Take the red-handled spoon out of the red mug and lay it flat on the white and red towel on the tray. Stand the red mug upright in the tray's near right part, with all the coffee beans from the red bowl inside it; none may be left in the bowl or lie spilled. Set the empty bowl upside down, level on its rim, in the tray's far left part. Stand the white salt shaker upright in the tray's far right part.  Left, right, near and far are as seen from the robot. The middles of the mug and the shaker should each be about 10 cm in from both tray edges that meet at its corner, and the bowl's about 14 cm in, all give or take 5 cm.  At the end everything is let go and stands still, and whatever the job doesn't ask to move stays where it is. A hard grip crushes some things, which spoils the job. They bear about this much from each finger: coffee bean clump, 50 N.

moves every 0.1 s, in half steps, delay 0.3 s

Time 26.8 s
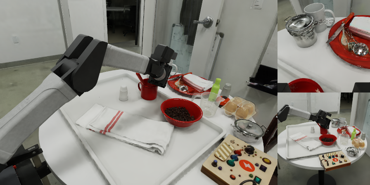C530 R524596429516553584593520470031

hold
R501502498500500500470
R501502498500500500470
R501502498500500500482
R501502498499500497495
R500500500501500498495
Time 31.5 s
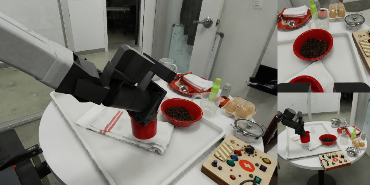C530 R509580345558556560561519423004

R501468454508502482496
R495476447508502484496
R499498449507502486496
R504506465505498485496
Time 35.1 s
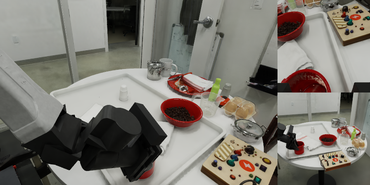C530 R506599325564555554552521417030

R513484498500504494500
R511484498500502494500
R511484498500502494500
R511484498500502494500
R511484498
R511484500
R511486500
R510486501
R508488501
R508488503
R508490503
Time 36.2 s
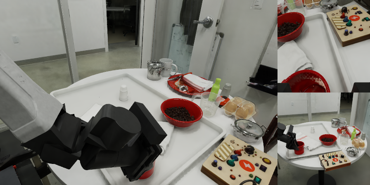C530 R507598325565555553552520417030

R506494502
R504496501
hold
hold
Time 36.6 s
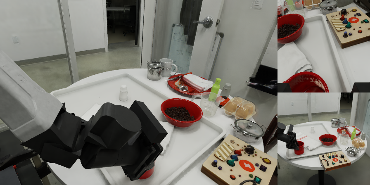C530 R507597325565554553552520417030

R497462497501500496500
R492426493501500492500
R475402491498506499500
R459406490495510515500
R443452495491516537500
R428498500486520557500
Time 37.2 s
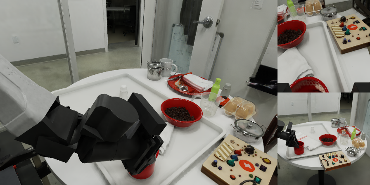C530 R508589325569549553553517417030

R419544501484524571500
R417562496482528576500
R420562491480530576500
R427558489478530575500
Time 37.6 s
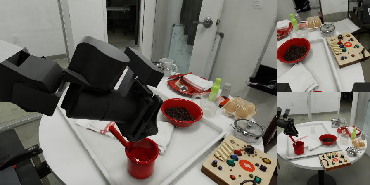C530 R506570327571551549548516414030

R429556490477530572500
R426552489475530572500
R421542489476530570500
R421532489474532569500
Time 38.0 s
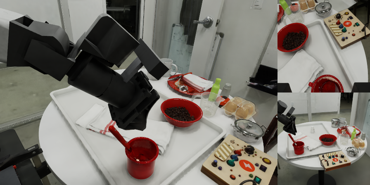C530 R500569330560570539534521408030

R421524489474532567500
R419520489474530567500
R418520486474528563500
R421518485474526561500
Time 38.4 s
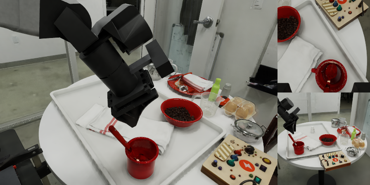C530 R494567334545585526517521404030

R427518485477522553500
R436518484479518548500
R447520481483512536500
R458520481486508529500
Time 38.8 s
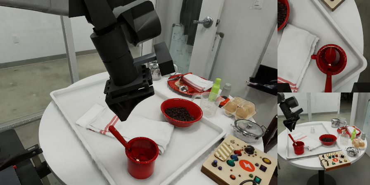C530 R488564336526595515500515401030

R467520484488504521500
R475520487490502518500
R480520491492502516500
R480520491492500516500
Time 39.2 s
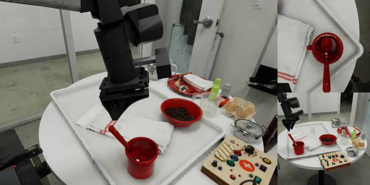C530 R484564336518598510494511401030

R484516492493500514500
R489510494495500509500
R495502496
hold
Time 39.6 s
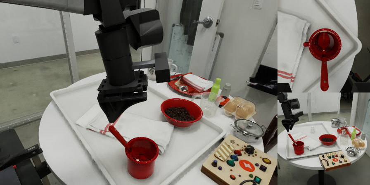C530 R482565335513599507493508401030

hold
hold
hold
hold
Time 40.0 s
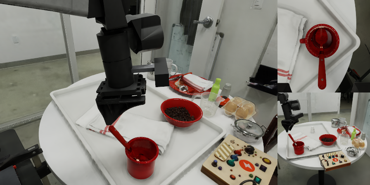C530 R481566334510599506492507401030

R511520504501500496513
R519538507503502492513
R525556509503502492508
R523568506502502494500
R523558506502502494500
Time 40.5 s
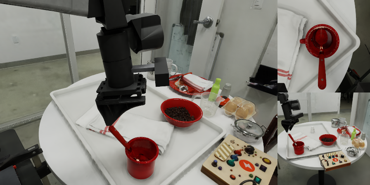C530 R482566334511599506492507401040

R521552505502502494500
R520546503502502494500
R515544501
R513542500
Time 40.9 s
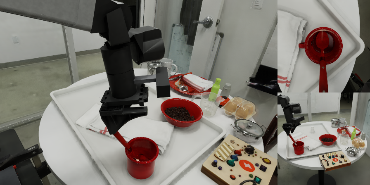C530 R484573335512599506492507401042

R509534499
R508534496
R506534496
R505538493
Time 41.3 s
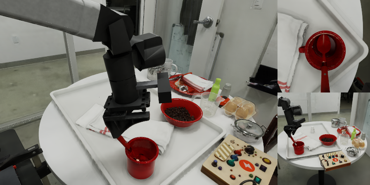C530 R485577336514599507492508401043

R505538493
R505532493
R504526495
R504522495
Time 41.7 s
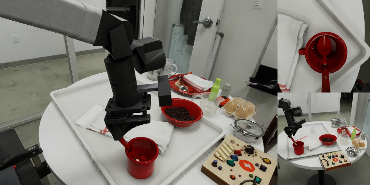C530 R486579336514599507492508401043

R502522494
R501522492
R501522492
R500518494
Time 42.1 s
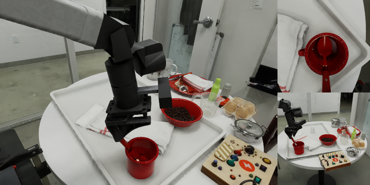C530 R486580336515599507492508401043

R501510496
R503504497
hold
hold
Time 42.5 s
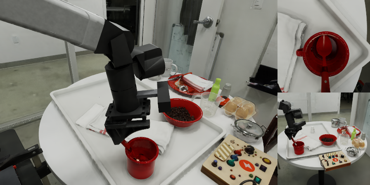C530 R486582336514599507492508401043

hold
hold
hold
R498498499497500501460
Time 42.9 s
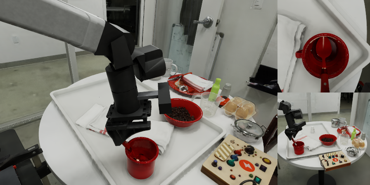C530 R486583336515599507491508401043

R498498499497500501460
R498498499499500502471
R498498499499500502487
R497498501499500502487
R497498501499500502487
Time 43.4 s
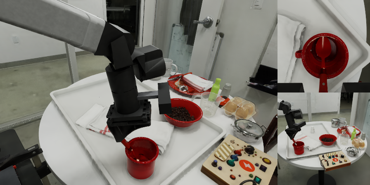C530 R486583336515599507491508401014

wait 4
R490468499500500494490
R477440498502500484490
R466412501502500475490
R458388504504500470490
R453384507505502468490
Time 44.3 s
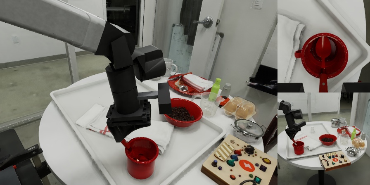C530 R486582335514599505491506401014

R454392505502506469490
R462410518501510466490
R468424531503512461490
R480462550501516460490
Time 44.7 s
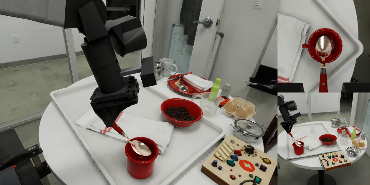C530 R480569336526596507494508401014

R493494563500522458490
R504508548501522466490
R514530550500524468490
R523542555500526468490
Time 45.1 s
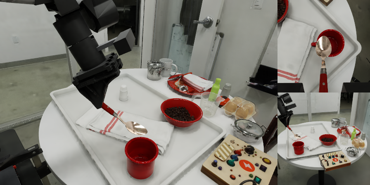C530 R473561343543590504495506400014

R523556567501524466490
R519560579502520465490
R522556577505522461490
R524548576508522460490
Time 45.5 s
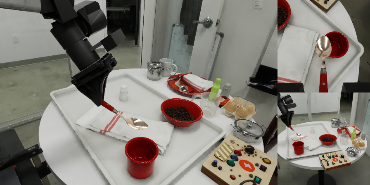C530 R473569351552585495489501401014

R524548576510522459490
R522548577510522459490
R522540571511520462490
R520536577514518460490
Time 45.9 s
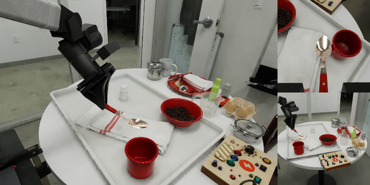C530 R474578360561578488484497401014

R522530582516518459490
R522520577520514462490
R516530569516514465490
R514532558513512469490
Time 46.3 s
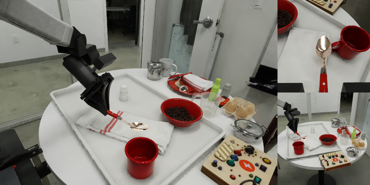C530 R475591370572566478476495403014

R511528553511510474490
R508528539510508478490
R505520529510506482490
R504516525510504484490
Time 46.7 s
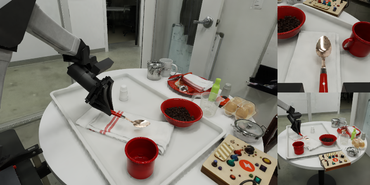C530 R478600379578557476471500404014

R502514524508504488490
R502508524510502491490
R501506522509502493490
R500506517509500493490
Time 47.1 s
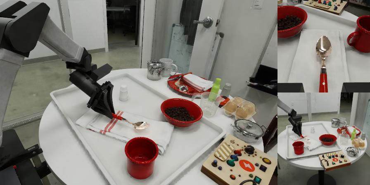C530 R478605381581553474468501405014

R500510517509500493490
R500512517506500494490
R498514518508498494490
R499510521508498494490
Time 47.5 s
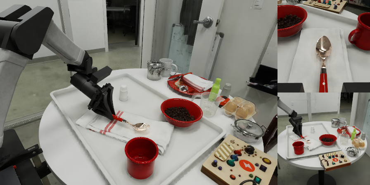C530 R479607381581552473467502406014

R499502521511498493490
R500500519510498495490
R500500519510498495490
R500500519510498495490
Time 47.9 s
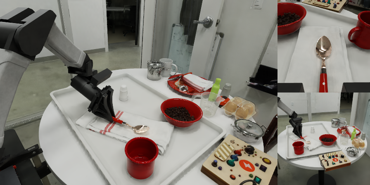C530 R479609381581551472467500406014

R500500519510498495490
R498500516508500494490
R499500510506500496490
R500500506
hold
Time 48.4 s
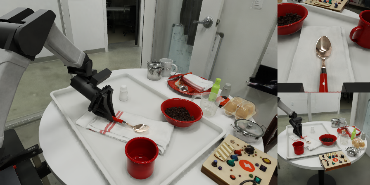C530 R479609382582551473468503405014

hold
hold
hold
hold
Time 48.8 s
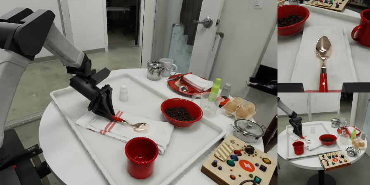C530 R478609384583550475468505405014

hold
R500498500500500500521
R502498501500500500521
R500498500500500500521
hold
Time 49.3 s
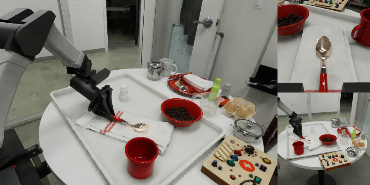C530 R478609383583550474468505406014

hold
hold
hold
hold
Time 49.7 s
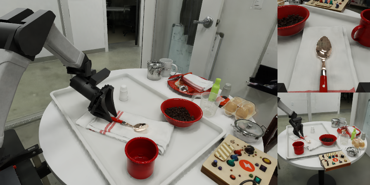C530 R479609384583550474468505406035

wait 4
R495460509506498500540
R490422516511498500540
R483396543515486501527
R478376562516474503506
R479398573510462508500
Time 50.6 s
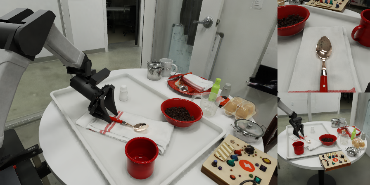C530 R479608384583550475468506405058

R481436572502452513500
R486468578497446516500
R486482582496442518500
R485482586496440518500
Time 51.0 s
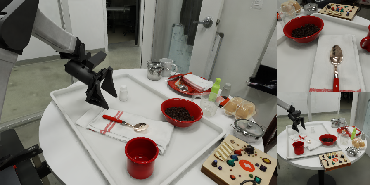C530 R476594392585550487479512403075

R485474590498438516500
R487474567502452513500
R488476564500454511500
R492478561500456511500
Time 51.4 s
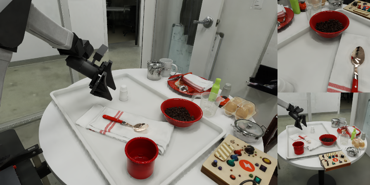C530 R474592403583556506501508400075

R492480561500458511500
R495480549503468510500
R495484545504470508500
R497496539499472508500
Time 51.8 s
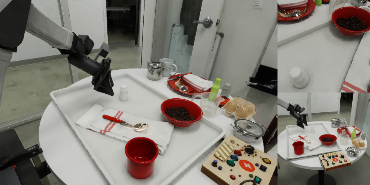C530 R472592410577561520520506402075

R497502533497474509500
R500506532497476508500
R503512529495478507500
R501516522495482507500
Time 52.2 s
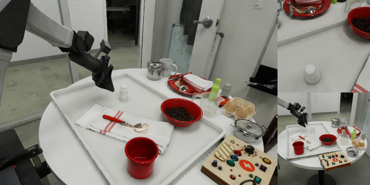C530 R470590415572563529532507405075

R501516522495480509500
R500510523495480507500
R501506522495482507500
R501506515498486506500
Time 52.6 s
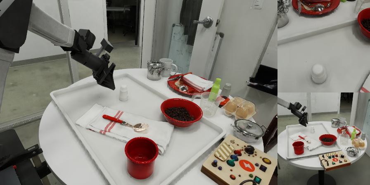C530 R470591418567566533539506408075

R501508509498488506500
R503510503497492503500
R504510501497492503500
R504510501497494503500
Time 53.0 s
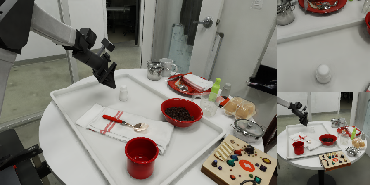C530 R469590420565567536543507410075

R504508501
R503506503
R501504504
hold
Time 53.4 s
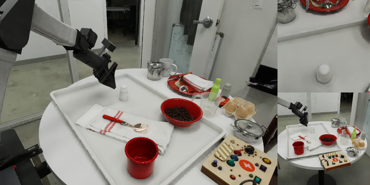C530 R470591419563568537545506411075

R499496504
R501494503
R501494503
R499496502
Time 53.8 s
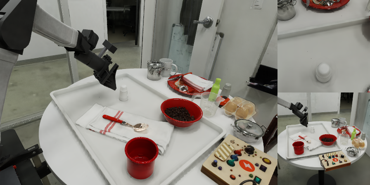C530 R470592419562569537546506412075

R500496500
hold
hold
R516510510503500499500
R531524519505500498500
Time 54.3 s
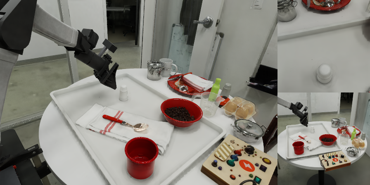C530 R470592420562569537546506412075

R545540524
R550548522
R537538515
R528528516
R521520518
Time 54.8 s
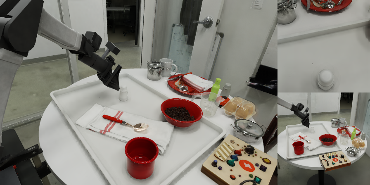C530 R474595422563568538546507411075

R519520517
R519522513500498500500
R515518505
R511516504
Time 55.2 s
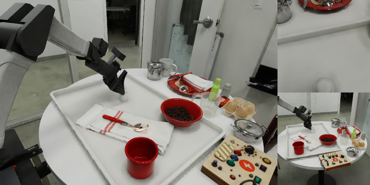C530 R479601424563567539546508411075

R510514501
R511518504497498501500
R514520503
R514522503
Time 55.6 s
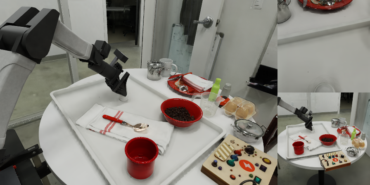C530 R481603425563567538546507411075

R509516499
R504512499
R502508501
R502506501
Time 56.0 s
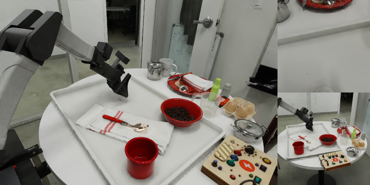C530 R482605425563568538546507411075

R502506501
R502506501
R503506499
R503506499
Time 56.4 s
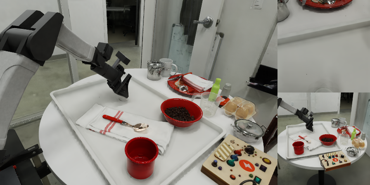C530 R483605425563568538546507412075

hold
hold
hold
hold
hold
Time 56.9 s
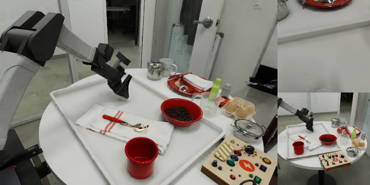C530 R483606425563568538546507412075

R498500499498500499460
R498500499498500499460
R498500499498500499464
R498500499498500499486
R498500499498500499489
R499500497498502499489
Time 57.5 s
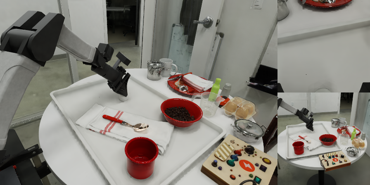C530 R483606426563568538547507412039

R499500497498502499489
R499500496
R502500494
R502502494
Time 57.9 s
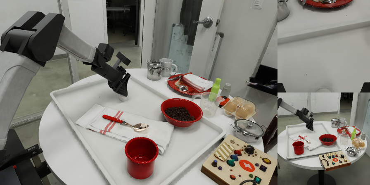C530 R483606426563568538547507412037

R500502494
R500502494
R500502494
R502502494
hold
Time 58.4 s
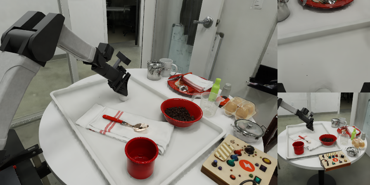C530 R483606426563568538547506412037

hold
hold
hold
R494458492504500499490
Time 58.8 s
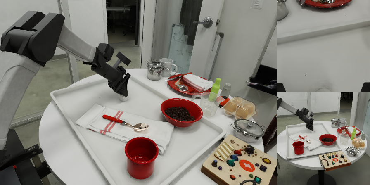C530 R483606425563568537546505411037

R490418481509500499490
R489386460509496499490
R491358442510494497490
R517354432512484496490
R546370423513474494490
R564418421508466496490
